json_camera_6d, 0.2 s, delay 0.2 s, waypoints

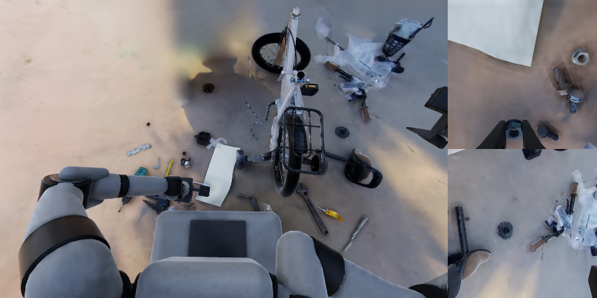R 504 -90 480, -10 -32 94, 43 -87 -25, 89. L -166 206 881, 2 42 91, -9 90 -42, 11. Camera 933, -1 -43 -90
{"right": {"position": [0.504, -0.090, 0.480], "rotation": [-0.896, -0.386, -0.221, 0.434, -0.866, -0.249], "gripper": 0.089}, "left": {"position": [-0.166, 0.206, 0.881], "rotation": [0.995, 0.075, -0.059, -0.093, 0.903, -0.419], "gripper": 0.011}}

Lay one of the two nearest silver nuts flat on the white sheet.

{"right": {"position": [0.504, -0.090, 0.480], "rotation": [-0.900, -0.376, -0.221, 0.425, -0.869, -0.253], "gripper": 0.089}, "left": {"position": [-0.128, 0.186, 0.874], "rotation": [0.937, 0.307, -0.163, -0.348, 0.847, -0.403], "gripper": 0.007}}
